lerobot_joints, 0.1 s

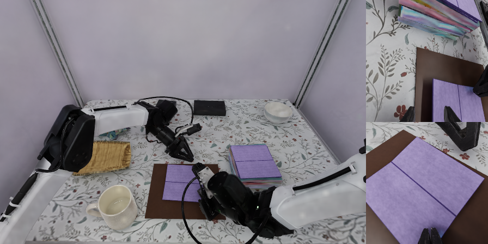R joints 62 103 37 25 17 14, 236 -57 23, 60 50 -62, 64 -77 2, 0. L joints -35 149 124 -50 54 33, 363 -22 42, -34 -75 -57, -86 0 50, 28. Camera -81 -20 578, 77 4 -64, 4 -100 -1
{"right_j1.pos": 61.6, "right_j2.pos": 103.1, "right_j3.pos": 37.3, "right_j4.pos": 24.7, "right_j5.pos": 16.9, "right_j6.pos": 14.0, "right_grip.pos": 0, "left_j1.pos": -34.8, "left_j2.pos": 149.3, "left_j3.pos": 124.2, "left_j4.pos": -49.7, "left_j5.pos": 53.9, "left_j6.pos": 32.7, "left_grip.pos": 32}

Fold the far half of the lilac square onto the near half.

{"right_j1.pos": 61.7, "right_j2.pos": 104.7, "right_j3.pos": 35.4, "right_j4.pos": 28.5, "right_j5.pos": 17.5, "right_j6.pos": 14.6, "right_grip.pos": 0, "left_j1.pos": -35.1, "left_j2.pos": 149.5, "left_j3.pos": 124.6, "left_j4.pos": -50.2, "left_j5.pos": 54.4, "left_j6.pos": 32.8, "left_grip.pos": 33}
